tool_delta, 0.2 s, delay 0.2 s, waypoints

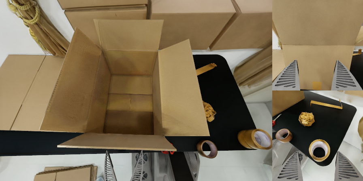R 631 541 -27, -33 83 44, 81 0 59, 119. L -47 496 -46, -1 15 99, 100 0 1, 120. Camera 698, 0 91 40, 100 0 0

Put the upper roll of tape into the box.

R490505508499497501501 L500500500500500500499
